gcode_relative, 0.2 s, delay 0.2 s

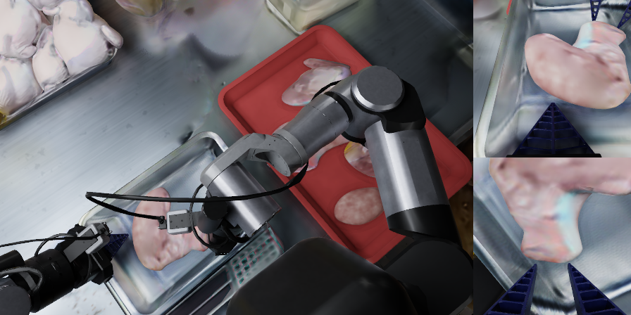R 287 -30 135, 10 23 -97, 86 -52 -3, 45. L 392 131 133, 6 -76 -65, -100 -1 -9, 0. Camera 141 23 1026, 26 -20 -94, -61 -79 0

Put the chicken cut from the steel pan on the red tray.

T1 G91 G1 X6.1 Y9.7 Z-0.2 A0.0 B0.0 C0.0 S44.3
T2 G91 G1 X-6.2 Y-9.4 Z0.1
